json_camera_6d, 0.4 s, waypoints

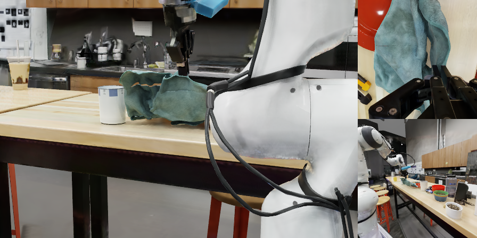R 12 -116 1294, 9 91 40, -35 40 -85, 9. Camera 272, 0 -98 -18
{"arm": {"position": [0.012, -0.116, 1.294], "rotation": [0.933, 0.064, -0.353, -0.348, 0.404, -0.846], "gripper": 0.009}}

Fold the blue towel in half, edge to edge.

{"arm": {"position": [0.012, -0.115, 1.293], "rotation": [0.935, 0.063, -0.350, -0.345, 0.400, -0.849], "gripper": 0.000}}
